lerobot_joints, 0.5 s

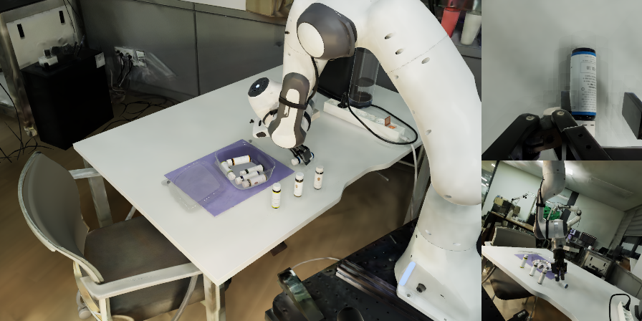R joints 22 44 -25 -117 -30 152 -61, 565 -116 29, -1 -51 -86, -100 1 1, 50. Camera -307 679 836, 69 -44 -58, -54 -84 0
{"j1.pos": 21.9, "j2.pos": 44.4, "j3.pos": -25.3, "j4.pos": -116.5, "j5.pos": -30.4, "j6.pos": 152.3, "j7.pos": -60.6, "grip.pos": 56}

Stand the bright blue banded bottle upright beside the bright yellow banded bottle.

{"j1.pos": 22.0, "j2.pos": 46.8, "j3.pos": -25.3, "j4.pos": -114.3, "j5.pos": -30.2, "j6.pos": 152.4, "j7.pos": -59.3, "grip.pos": 57}
